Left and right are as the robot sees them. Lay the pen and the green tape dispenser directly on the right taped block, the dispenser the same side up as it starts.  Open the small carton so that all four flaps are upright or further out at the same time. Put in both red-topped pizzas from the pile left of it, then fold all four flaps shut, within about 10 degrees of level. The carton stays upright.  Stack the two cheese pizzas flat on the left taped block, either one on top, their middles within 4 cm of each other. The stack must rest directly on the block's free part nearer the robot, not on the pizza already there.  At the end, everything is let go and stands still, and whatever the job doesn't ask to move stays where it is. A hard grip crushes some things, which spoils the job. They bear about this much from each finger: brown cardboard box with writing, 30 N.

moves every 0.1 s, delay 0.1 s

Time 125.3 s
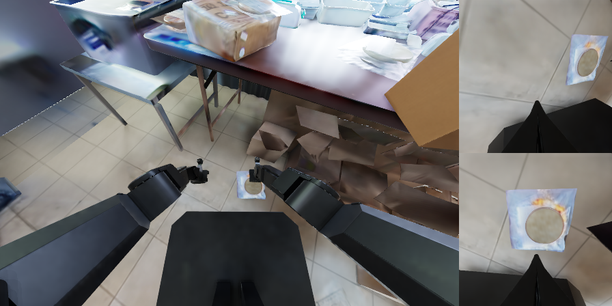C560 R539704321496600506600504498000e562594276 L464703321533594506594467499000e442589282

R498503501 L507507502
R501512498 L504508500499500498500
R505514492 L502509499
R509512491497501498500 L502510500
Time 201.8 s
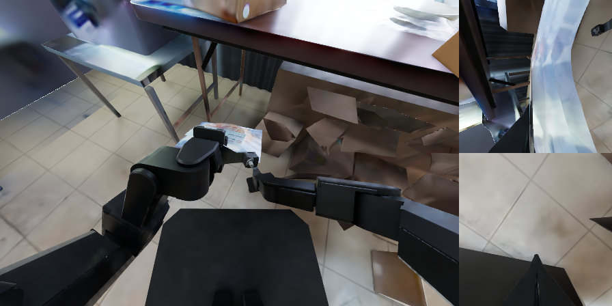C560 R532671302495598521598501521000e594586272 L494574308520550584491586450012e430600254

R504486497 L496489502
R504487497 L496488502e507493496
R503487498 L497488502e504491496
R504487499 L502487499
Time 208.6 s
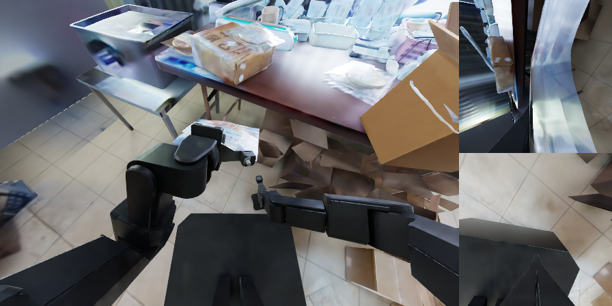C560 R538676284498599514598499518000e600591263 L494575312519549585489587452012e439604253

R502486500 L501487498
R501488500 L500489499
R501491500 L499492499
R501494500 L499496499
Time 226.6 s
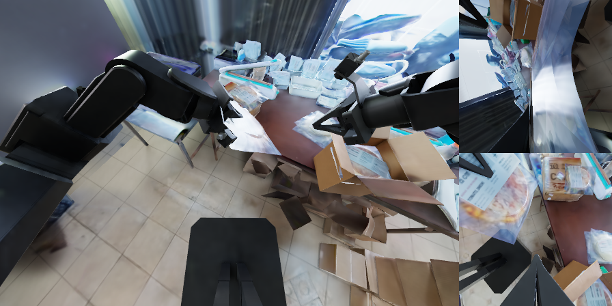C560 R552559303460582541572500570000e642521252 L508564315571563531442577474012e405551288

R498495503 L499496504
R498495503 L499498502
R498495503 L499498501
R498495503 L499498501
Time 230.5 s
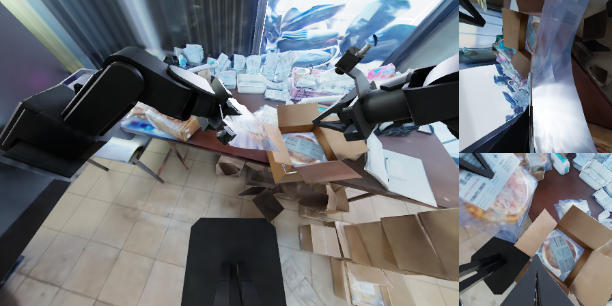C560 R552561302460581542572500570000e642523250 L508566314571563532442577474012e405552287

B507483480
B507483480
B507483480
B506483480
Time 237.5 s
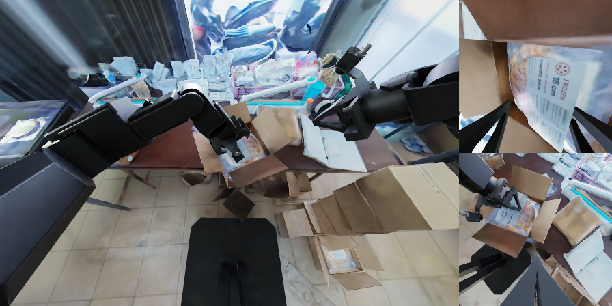C561 R554563306459581541571500571000e644525254 L509605318537591517417541462079e422558297

L505504506496501510500
L507506503495501510500e525476520
L501497503496500511500e520465522
L491487508499501514500
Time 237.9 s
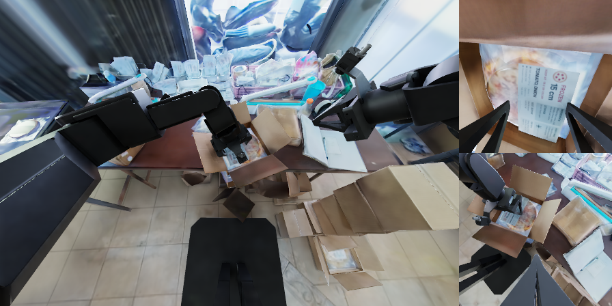C561 R554563306459581541571500571000e644525254 L508610316521598507412522459079e428552302

L498486508500501506500
L504490508
L504476505503501498500e500472508
L505462504503501497500e497456510
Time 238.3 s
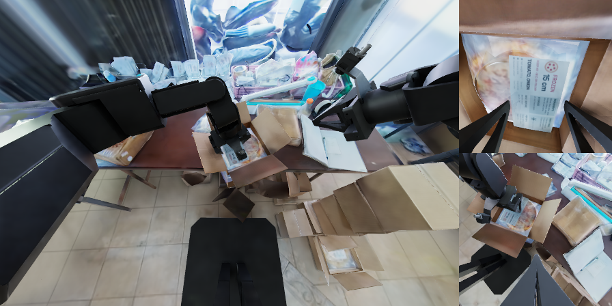C561 R554563306459581541571500571000e644525254 L507609316516599504411516457079e430543306

L500449508506502498500
L496450508505501497500
L492456504503501498500
L492456503e491448501
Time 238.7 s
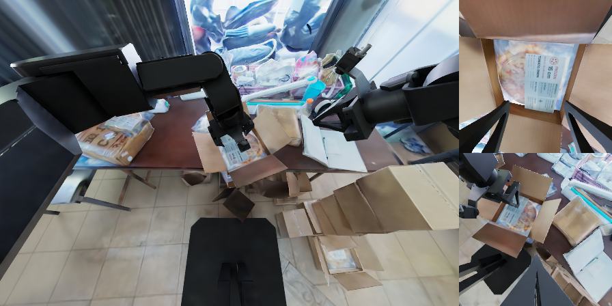C561 R554563306459581541571500571000e644525254 L506594316518598505411519459079e428530308

L489456503504500499500e488446498
L483458499504499500500
L483474492502492495500
L484484489501487491500
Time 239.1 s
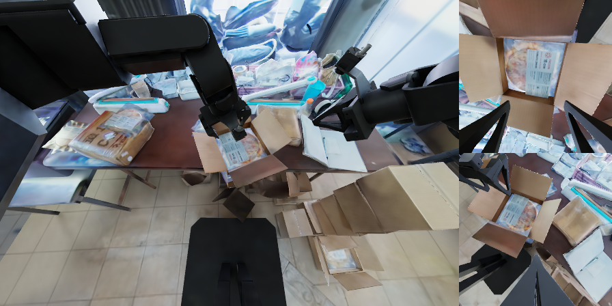C561 R554563306459581541571500571000e644525254 L503582316522597509415523453079e422518305

L481490484499487490500
L481494480498487489500
L483498476497487489500
L483499474497487489500
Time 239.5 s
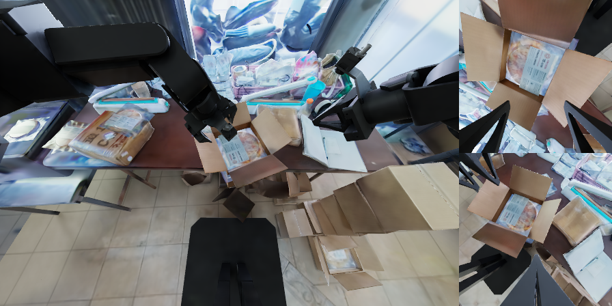C561 R554563306459581541571500571000e644525254 L495582311532594513431533435079e407520297

L484496476498487488500
L484496476498486488500
L484496477498486489500
L484496477499487489500
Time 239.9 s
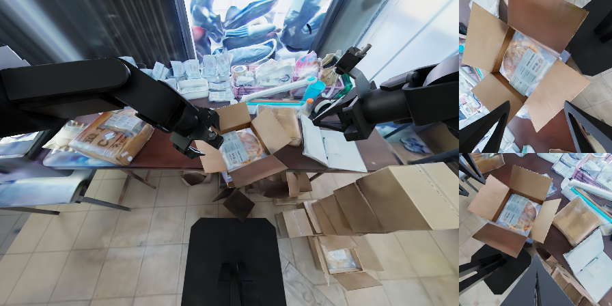C561 R554563306459581541571500571000e644525254 L488584304543589517454538420079e393526285

L484495479500486489500
L483496478499486489500
L484496478499487489500
L483496478499486489500
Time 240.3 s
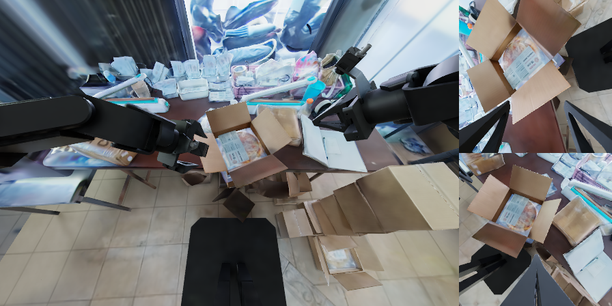C561 R554563306459581541571500571000e644525254 L481585297552582526479541411079e382530270

L483496479499486490500
L483496478498486490500
L487497481499486489500
L489499482499486490500
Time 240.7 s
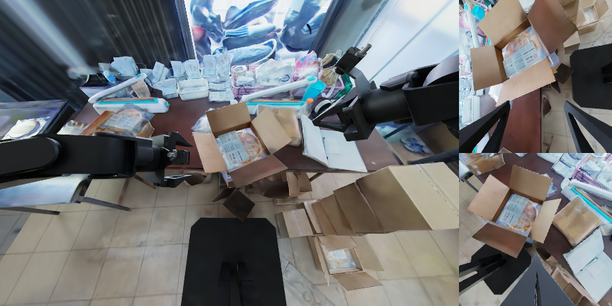C561 R554563306459581541571500571000e644525255 L475586291557574537506541409079e375531256

L494502484498486490500
L497504487497486490500
L500506489496486490500
L501504493498486490500
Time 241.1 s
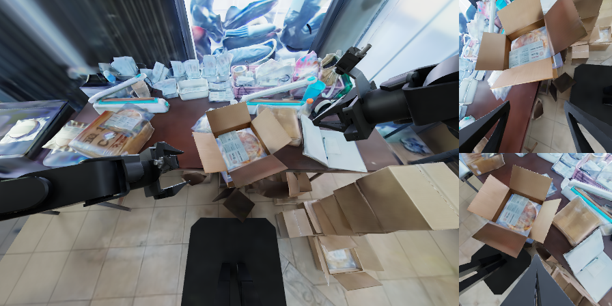C561 R554563306459581541571500571000e644525255 L472589288557566548533535412079e373533249

L504504493498487489500
L508505494497487488500
L511506496497487488500
L517505497497487487500
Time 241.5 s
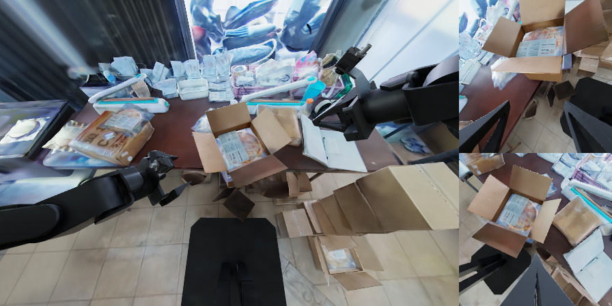C561 R554563306459581541571500571000e644525255 L471593288553560560557527422079e374541248

L516506498497487487500
L515506500498487487500
L513507501498488489500e514538495
L512506502499490491500e514534494
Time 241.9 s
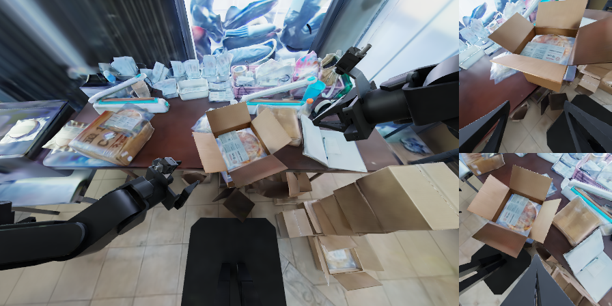C561 R554563306459581541571500571000e644525255 L474597287550555567573515433079e378553248

L508503506500490492500
L507498506501495495500
L506499505500495495500
L505499506500492494500
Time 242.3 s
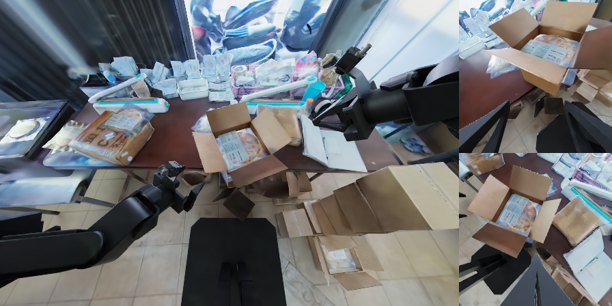C561 R554563306459581541571500571000e644525255 L476600287547553571580508441079e382563246

L508502505500492493500
L509501505500493493500
L505499505500495496500
L504496504500498497500
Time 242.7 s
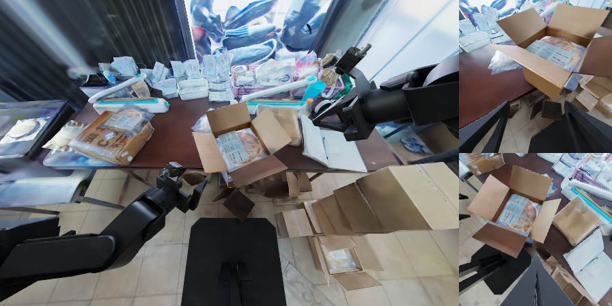C561 R554563306459581541571500571000e644525255 L477602287543551575586502450079e385568245

L503495505
L502495505
L502495504
L502495504
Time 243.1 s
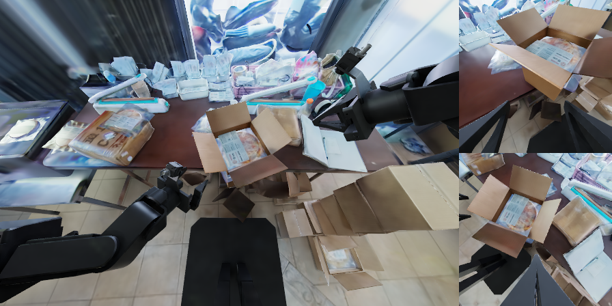C561 R554563306459581541571500571000e644525255 L477602288543550575587501450079e386569245

L503495503
L503496502
L502496502
L501497501
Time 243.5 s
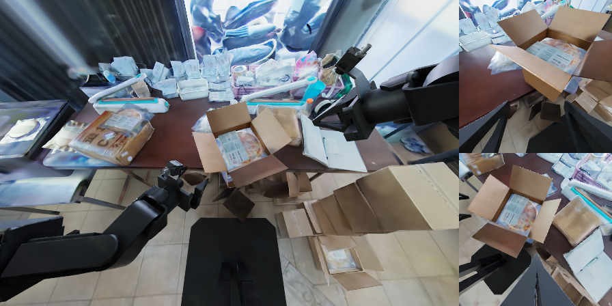C561 R554563306459581541571500571000e644525255 L478602288543550575587500450079e386570245

L500498501
L500498502
L500498501
hold
R501506502501497502500 L500499500501500500460
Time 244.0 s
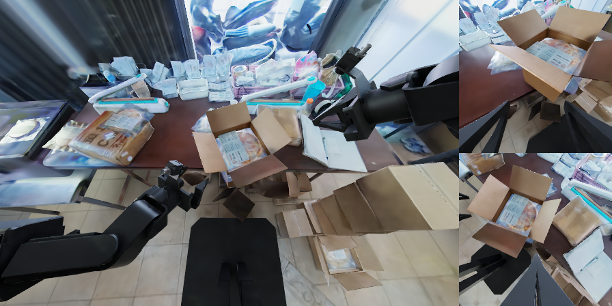C561 R554563306459581541571500571000e645525254 L478602288543550575587500450079e386570245

R502513505502495504500 L500499501501500500460
R509522507500498503500 L500499500500500500460
R510524507500497503500 L500498500500500500460
R508524506500496503500 L505502512500500500472
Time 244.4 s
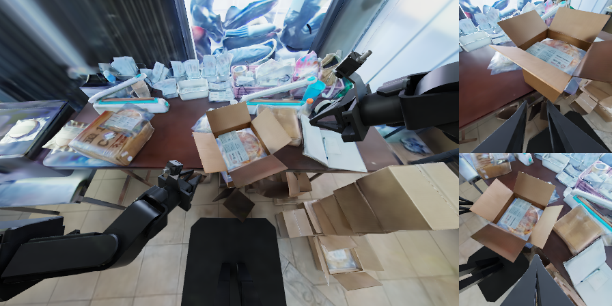C561 R553566308449575542563500578000e646525251 L478602288543550575587500450011e387570246

R510525508499498503500 L510505525500500500489
R508525507499497503500 L513501536
R509525507500497503500 L512497538
R509525506500497503500 L512485526501499502500
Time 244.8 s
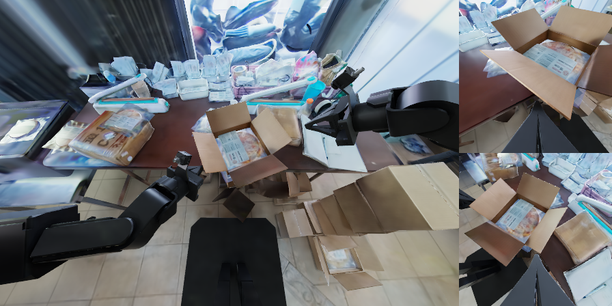C561 R554572311441570540557501582000e646526249 L483603298543551575587499450000e391573252

R510526506500497502500 L513474516499500502500
R508526506500496503500 L521467512499501501500
R508526506500496503500 L526467510497501501500e528508534
R508527506499497503500 L534476510494502502500e537509539
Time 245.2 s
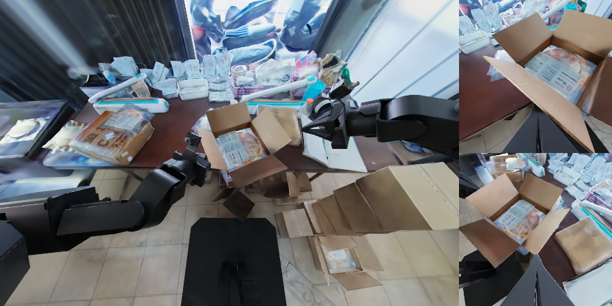C561 R556579313434565538550500586000e646527248 L489596303538559571587501452000e400575263

R506526506499496504500 L534481513493501503500
R504526506500495504500 L533491518492501505500
R503527507500496503500 L531503519490501507500
R503527505500496503500 L522514517491500507500
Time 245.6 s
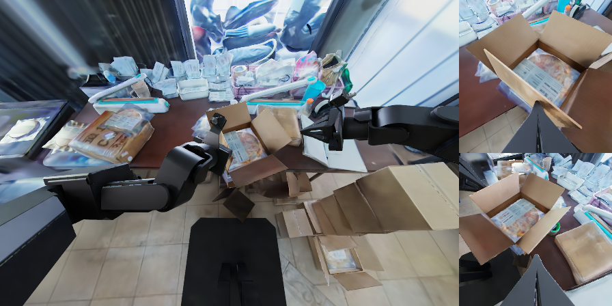C561 R559586316428559536544500590000e646530250 L502593307535572560587499450000e414577277

R503526504500495504500 L517517516494499505500
R503527505500495504500 L509522513494499505500
R503527506500495504500 L509522513495500505500e511493512
R502527505499495504500 L507521514496499504500e510492513
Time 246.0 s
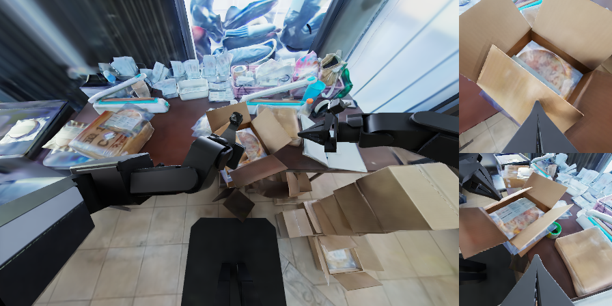C561 R560592319421552531536498593000e644534253 L508601310532579552587498450000e422578283

R503527505500496503500 L507520514497500505500
R494523506 L504514507498499504500
R484519506 L501507503
R474514505498498501500 L499504501
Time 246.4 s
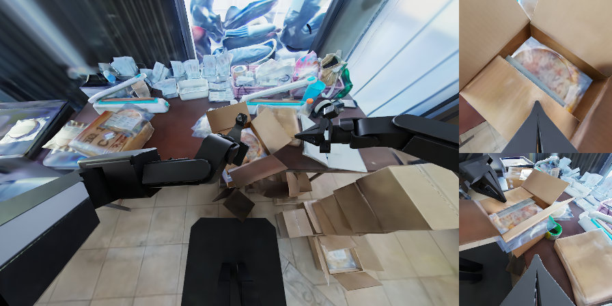C561 R560597322419550530533497594000e642538256 L510605313529581551587499451000e425577285

R473514505498498501500 L499504501e500491507
R476509505 L494493495501500501500e496486509
R476504504 L488482488502501501500
R479494499498499499500 L485472483504502499500
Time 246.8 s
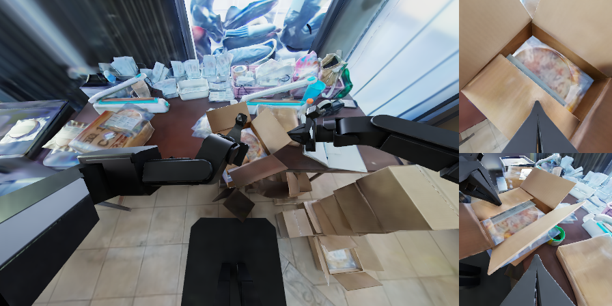C561 R551601325419551529533498594000e638542262 L510603311529581551588499452000e425574288

R479484495498498499500 L482469484504502499500
R477477492499498499500 L477470490505500499500e482471511
R476478489499497498500 L476471493505501499500e480470510
R473481486499496497500 L472478506506507499500
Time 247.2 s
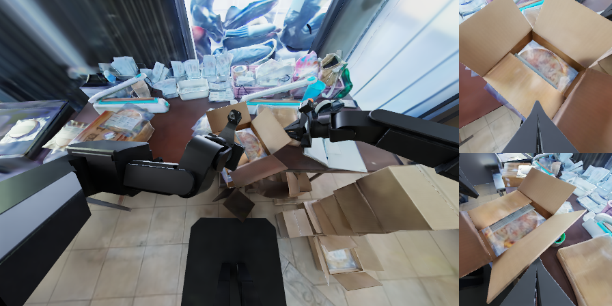C561 R546596325422556529535500594000e637542264 L504592306532577555587499450000e418567288

R471483487499497496500 L469488517505511496500
R467487484498496496500 L462496529504507497500
R465490483497496496500 L464505528501505498500
R465496483496496494500 L468510531501504499500
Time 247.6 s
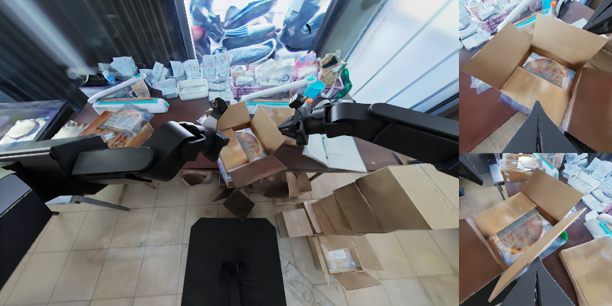C561 R539592323429564528536499593000e635542268 L498588312550571550574496433000e401559281

R466499483496495492500 L465512536502503500500
R468503484496495493500 L466515535502507499500
R470505485497496494500 L466513537503509498500
R476510488497497495500 L463514540503508499500
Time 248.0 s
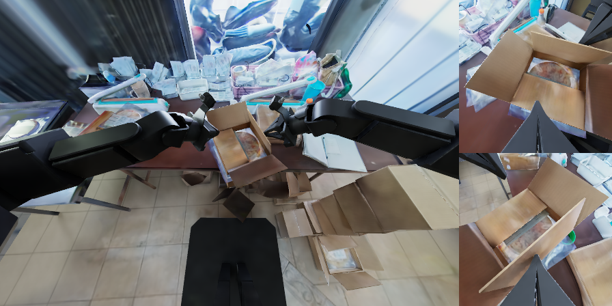C561 R530595320438575524535500594000e630544275 L492592321564565542559494420000e391553274

R478510489498496497500 L464510544505509498500
R482512493499497497500 L465508545505510498500
R484514495499498497500 L463511545504509498500
R486515495499498497500 L466511543503508498500
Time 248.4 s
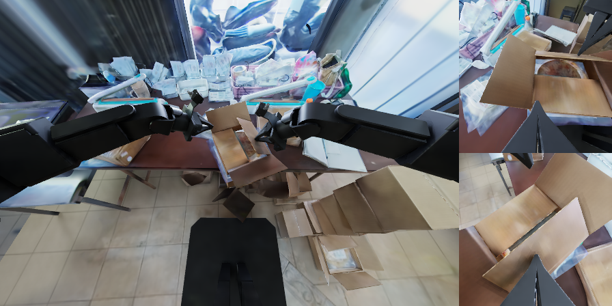C561 R525598318441578521533499594000e625547279 L486594333577556529538496408000e389548274

R489516496498499497500 L471511538503506500500
R492515496498500497500 L481509530503506500500
R493511496 L490505518
R493511494498499499500 L490504517501501500500
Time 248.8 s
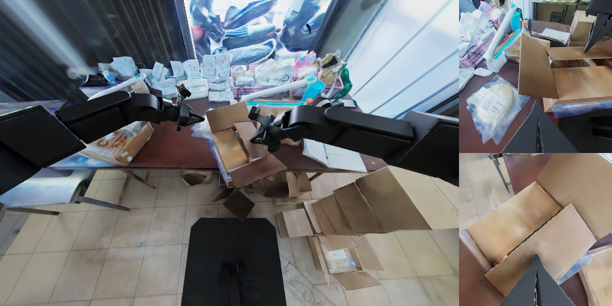C561 R522601318443579521533498594000e622549282 L478597343581553524529498404000e392546278

R494512494498499498500 L491503512501504499500
R494512494497499498500 L491504516502503500500
R493511494 L491502514502503501500
R494511495 L491502512501502501500
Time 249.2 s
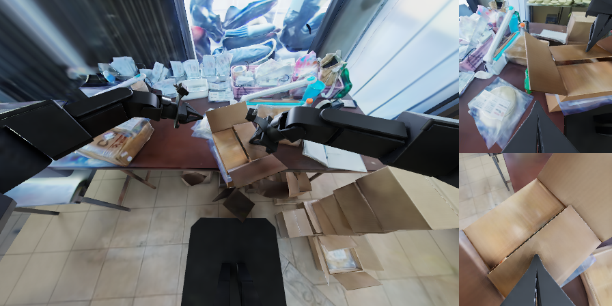C561 R521603319445581521533498594000e621550283 L477599345584551518522499402000e394546281

R494511494 L492501513501502500500
R494511493498499499500 L493501511501503500500
R494510493 L494501512
R494508494 L495500509
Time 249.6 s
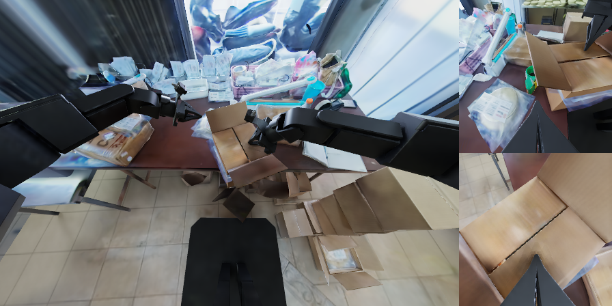C561 R521604318445581520533499594000e620550283 L475599348586549516518499402000e397546284

R496508494 L496499504
R496507494 L497499502
R496507494 L497499502
R496507494 L497499502
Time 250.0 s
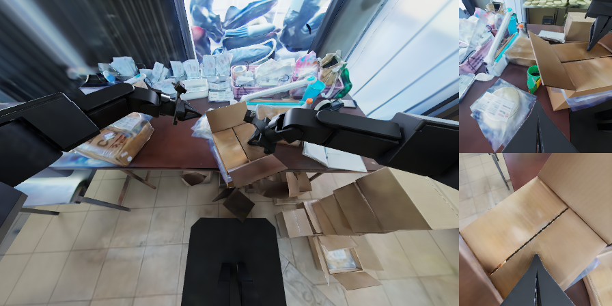C561 R520605318445581520533499594000e619551284 L475599349586549516519499402000e397546284

R497505495 L497499502
R497505495 L498498502
R497505495 L498499501
R498505496
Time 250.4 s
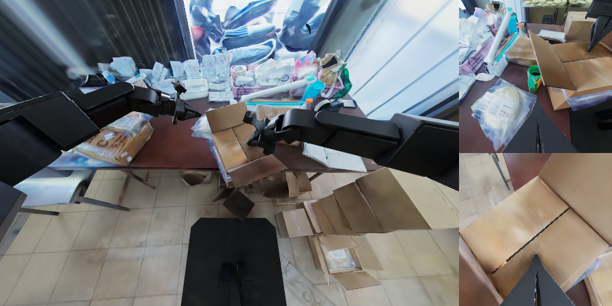C561 R520605318445581520533499594000e619551284 L475599349585550516519500402000e397545285

R498505496
R499505496
R499505496
R507494495
R515482493499499502500
R523472493500500503500
R528464498503501504500
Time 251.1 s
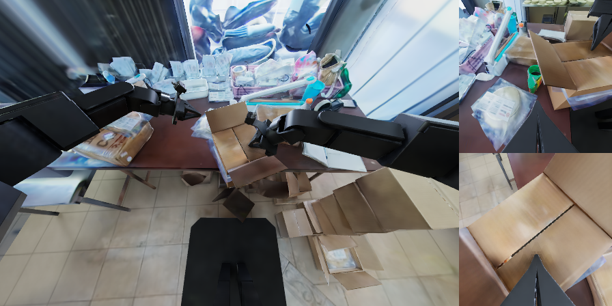C561 R525603315444581517532502595000e623549281 L474599349585550516519500402000e397545285

R522459496505500505500
R520460491505500505500
R514470480505506507500
R510478475507513507500
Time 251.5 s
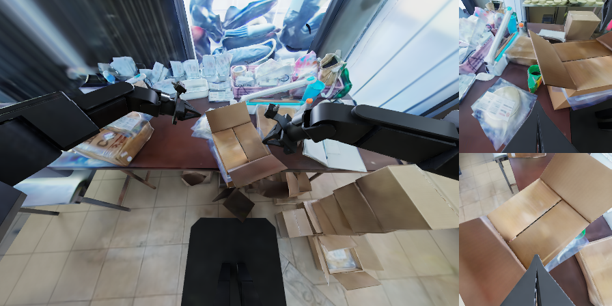C561 R533592314440576525538499592000e632544272 L474599349585550516519500402000e397545285

R503491459505512507500
R497496451504510507500
R496497453504510507500
R496499451503509507500
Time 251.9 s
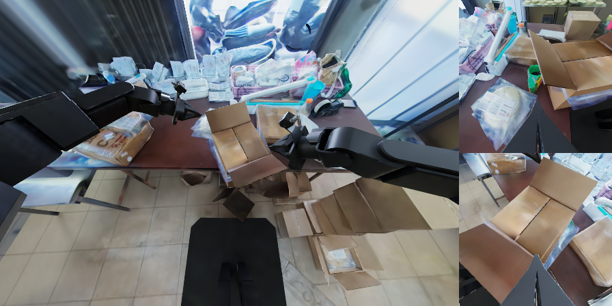C561 R535591302442568546558495581000e636549262 L474599349585550516519500402000e397545285

R497501452502510507500
R497501453501511507500
R495506456502511508500
R492510459501511510500
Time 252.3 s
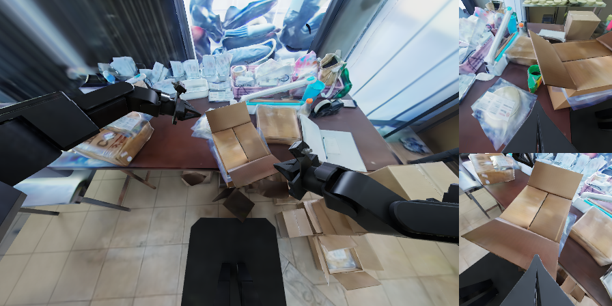C561 R536593288448558563573493567000e634561252 L474599349585550516519500402000e397545285

R493519466500513509500
R495522475502514508500e480544463
R490526493501510505500e479535478
R489527509499506501500
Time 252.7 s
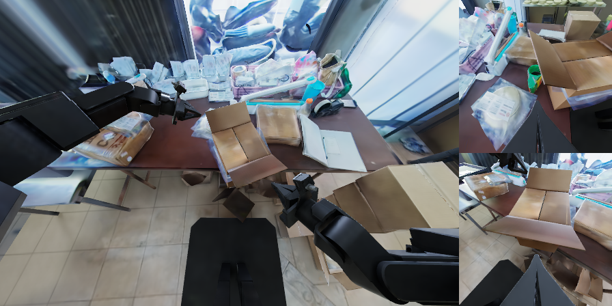C561 R533602276453552572584501554000e627577244 L475599349585550516518500402000e397545285

R486512531503504500500
R485506537503502500500
R490495529 L514502500
R499487519502501499500 L528505500
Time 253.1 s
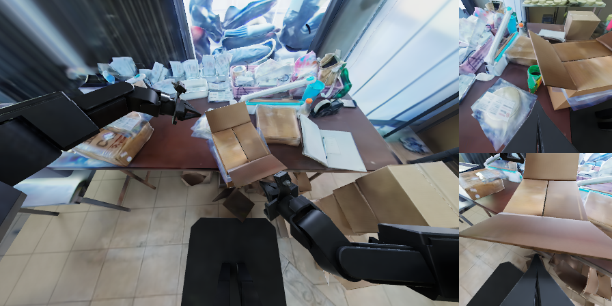C560 R525607285455551573586502551000e618583245 L472600351584551517520501402000e396546286

R501482512 L542506495500503498500
R499476513503501501500 L550506490499504497500
R497474511503501502500 L541494485498503499500
R496474510502500502500 L530484479497503500500
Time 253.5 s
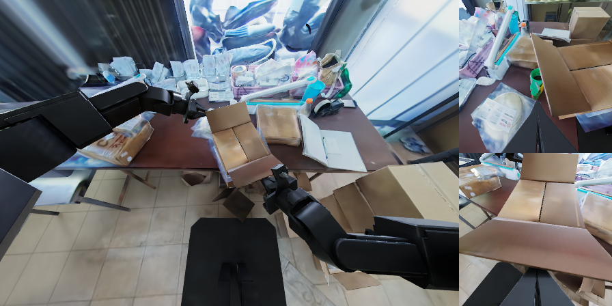C561 R527605287457554572586500551000e620583249 L486600352583552519521502402000e401547288

R497474511 L522478472498503502500
R497473513503500502500 L522472465498504503500
R496475513502500502500 L523476457498506505500
R496475514502501502500 L522483456498505507500
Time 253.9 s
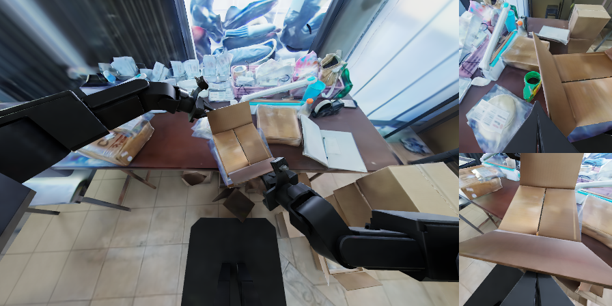C561 R526601288457556571586500552000e618583252 L492594345579559518522501402000e400546287

R496476515502501502500e495499511 L518493458497504511500
R495477515501500501500e494498512 L515498460497503514500
R496479515500500501500 L516504467498503511500
R495477517501500501500 L519509471498504507500
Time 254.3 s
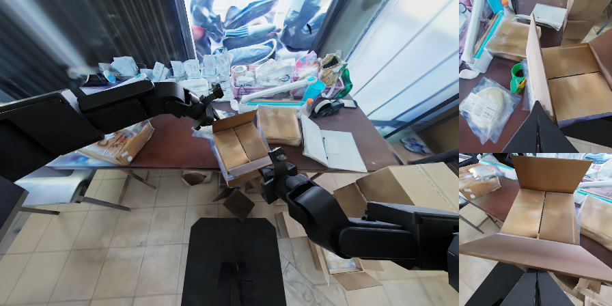C561 R525597293459559570586500551000e616583256 L497595331565574514520502402000e400544287

R495481515 L516517478497502506500
R494481516501500501500 L521519480498503504500
R495484515499500500500 L521521480498503504500
R495482517500500500500 L520525478496503504500
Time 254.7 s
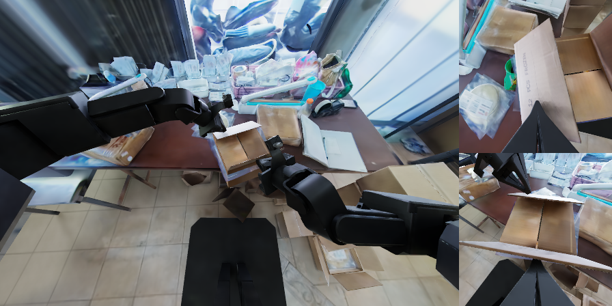C561 R524594296460562568586500551000e613582261 L500599328558580515521504402000e402545289

R496486516500500500500 L515519480496503502500
R497491515499500499500 L510509486497502500500
R498495514498501498500 L505505490
R498495515499501499500 L505505490
